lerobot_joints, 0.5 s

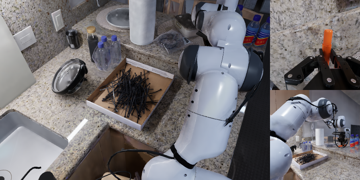R joints -4 41 0 -67 0 115 27, 777 -58 180, 12 0 -99, 50 87 6, 21. Camera -244 78 871, 68 19 -71, 26 -96 0
{"j1.pos": -4.4, "j2.pos": 41.1, "j3.pos": 0.1, "j4.pos": -66.7, "j5.pos": -0.1, "j6.pos": 114.6, "j7.pos": 27.1, "grip.pos": 24}

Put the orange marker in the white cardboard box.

{"j1.pos": 2.9, "j2.pos": 27.2, "j3.pos": 7.2, "j4.pos": -89.9, "j5.pos": -3.0, "j6.pos": 122.4, "j7.pos": 18.4, "grip.pos": 0}
